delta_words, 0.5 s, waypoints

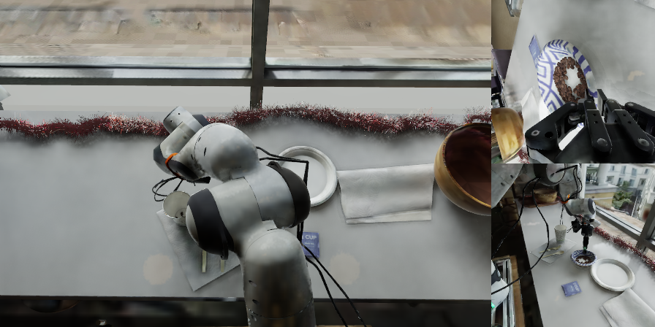R 9 1009 425, 66 62 -43, -51 78 35, 12. Camera 1039, 0 89 46, 100 0 0

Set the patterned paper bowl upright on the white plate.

R right 107 up 37 away 75 tipaway 4 tipleft 7 close 1
